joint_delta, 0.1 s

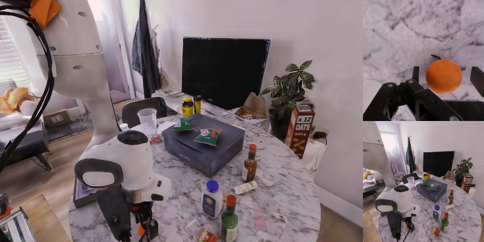R joints -8 26 0 -157 36 179 -34, 309 -93 22, -9 2 -100, 19 98 0, 71. Camera 150 -427 588, 66 59 -47, 64 -76 -6

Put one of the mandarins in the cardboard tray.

R497502502501502504494499
